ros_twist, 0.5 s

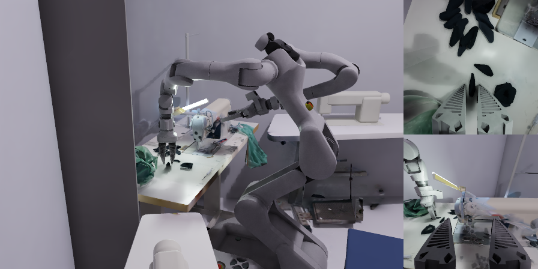R 282 -259 210, 93 1 -37, 2 -100 1, 119. L 506 30 25, 0 0 -100, -92 -40 0, 33. Camera -327 1667 840, 34 -87 -34, -93 -37 0

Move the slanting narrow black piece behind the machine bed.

right_twist: {linear: {x: 0.000, y: 0.000, z: 0.000}, angular: {x: 0.00, y: 0.00, z: 0.00}}
right_gripper: {position: 0.119}
left_twist: {linear: {x: 0.002, y: -0.005, z: -0.013}, angular: {x: 0.00, y: 0.00, z: 0.00}}
left_gripper: {position: 0.033}
